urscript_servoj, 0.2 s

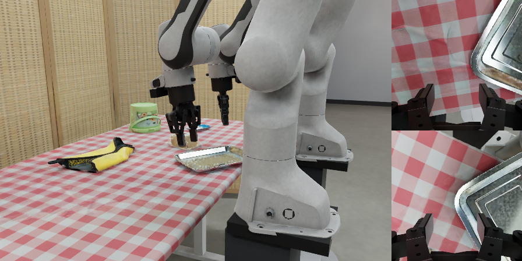R joints -10 -21 20 -172 12 145 108, 285 -216 117, -10 -2 -100, -44 90 2, 49. L joints 2 -15 -34 -163 -21 143 -49, 281 86 118, -14 -1 -99, -15 -99 3, 50. Camera -181 968 385, 43 -87 -24, -90 -44 -1
servoj([-0.1691, -0.3682, 0.3572, -2.9938, 0.2169, 2.5374, 1.8784]) # right
rq_move(107) # right
servoj([0.0406, -0.2556, -0.5940, -2.8534, -0.3612, 2.4897, -0.8526]) # left
rq_move(105) # left

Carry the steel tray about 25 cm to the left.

servoj([-0.2065, -0.2545, 0.4145, -3.0152, 0.2235, 2.6586, 2.0452]) # right
rq_move(105) # right
servoj([0.0751, -0.0884, -0.6610, -2.8183, -0.3433, 2.5947, -1.0853]) # left
